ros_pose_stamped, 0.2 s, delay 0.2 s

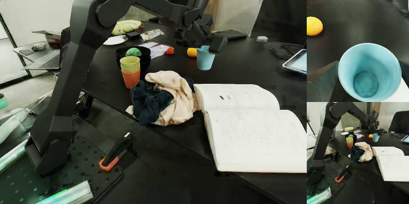R 621 -46 148, 82 -6 -57, -7 -100 0, 74. Camera -19 -326 374, 60 54 -59, 65 -76 -2
pose: {position: {x: 0.6208, y: -0.0463, z: 0.1477}, orientation: {x: 0.886, y: -0.031, z: 0.462, w: 0.015}}
gripper: {position: 0.0737}

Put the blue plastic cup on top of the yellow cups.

pose: {position: {x: 0.5559, y: 0.0110, z: 0.1844}, orientation: {x: 0.886, y: 0.012, z: 0.464, w: -0.007}}
gripper: {position: 0.0679}
